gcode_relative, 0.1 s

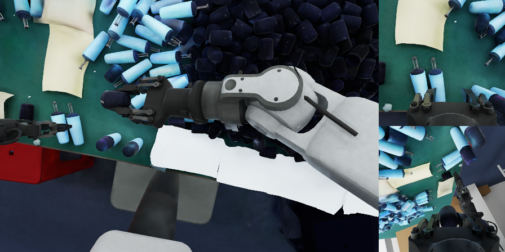R 338 115 255, -16 90 -41, -94 0 35, 35. L 233 291 100, 2 -33 -94, 17 -93 33, 53. Camera 370 -25 721, -11 -3 -99, 20 -98 1

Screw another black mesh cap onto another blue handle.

T1 G91 G1 X0.6 Y0.8 Z0.5 A0.0 B0.0 C0.0 S0.0
T2 G91 G1 X-0.9 Y2.7 Z-3.9 A0.2 B1.4 C2.3 S53.3
